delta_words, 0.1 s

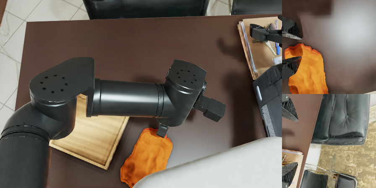R 373 635 463, -27 59 76, 94 0 33, 92. L 73 807 161, -14 94 -31, -38 -34 -86, 41. Camera 831, 0 94 33, 100 0 0

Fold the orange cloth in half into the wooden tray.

L down 4 tipaway 0 close 1
